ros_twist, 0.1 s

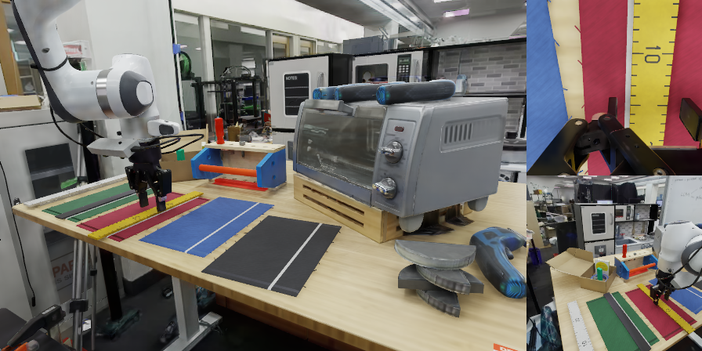R 483 241 21, -1 0 -100, 3 100 -1, 58. Camera -16 -410 305, 81 52 -28, 53 -85 -5

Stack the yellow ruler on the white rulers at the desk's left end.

twist: {linear: {x: 0.001, y: 0.000, z: -0.013}, angular: {x: 0.00, y: 0.00, z: 0.00}}
gripper: {position: 0.058}
